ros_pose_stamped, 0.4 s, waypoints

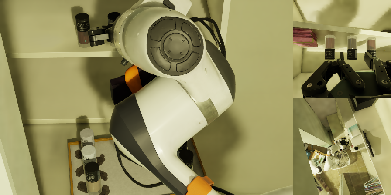R 758 -404 1060, 81 -40 -43, 44 90 -1, 51. Camera 169 65 1504, 57 -52 -63, -68 -74 -1
pose: {position: {x: 0.7583, y: -0.4037, z: 1.0605}, orientation: {x: 0.188, y: 0.824, z: -0.124, w: 0.519}}
gripper: {position: 0.0507}

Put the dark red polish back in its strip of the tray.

pose: {position: {x: 0.7964, y: -0.4218, z: 1.0528}, orientation: {x: 0.188, y: 0.824, z: -0.122, w: 0.520}}
gripper: {position: 0.0513}
